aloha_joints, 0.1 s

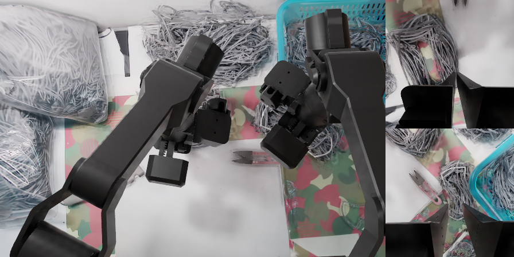R joints 3 88 63 -62 -2 -49, 271 -157 92, 5 3 -100, 78 -62 2, 21. L joints -27 97 62 -56 0 73, 252 52 49, -2 2 -100, -99 16 2, 1. Camera 49 20 883, 25 0 -97, 1 -100 0
[-0.468, 1.689, 1.075, -0.980, -0.007, 1.267, 0.01, 0.044, 1.545, 1.099, -1.077, -0.029, -0.847, 0.25]

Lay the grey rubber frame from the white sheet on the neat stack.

[-0.469, 1.700, 1.055, -0.950, -0.010, 1.265, 0.00, 0.072, 1.604, 1.066, -1.052, -0.001, -0.884, 0.25]
